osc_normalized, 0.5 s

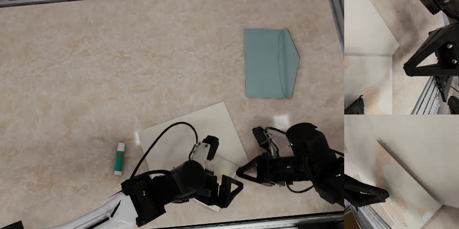R 171 -170 44, 2 79 -62, -18 -60 -78, 0. L 155 -119 59, 3 -81 -59, -34 -56 75, 92. Camera 156 -6 752, 25 0 -97, -9 -100 -2

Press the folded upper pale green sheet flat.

[0.000, 0.000, 0.000, 0.000, 0.000, 0.000, 1.00, 0.000, 0.000, -0.083, 0.000, 0.000, 0.000, -0.95]
